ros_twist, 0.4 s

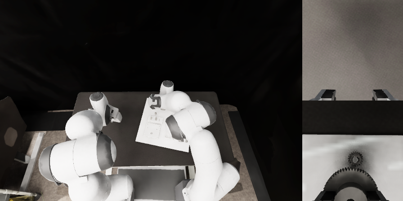R 596 -79 57, 1 3 -100, -23 -97 -3, 33. L 423 311 181, 0 0 -100, -24 -97 0, 39. Camera -81 49 1200, 54 -2 -84, -3 -100 1

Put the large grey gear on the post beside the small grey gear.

right_twist: {linear: {x: 0.000, y: 0.007, z: -0.004}, angular: {x: 0.00, y: 0.01, z: -0.01}}
right_gripper: {position: 0.000}
left_twist: {linear: {x: 0.000, y: 0.000, z: 0.000}, angular: {x: 0.00, y: 0.00, z: 0.00}}
left_gripper: {position: 0.040}
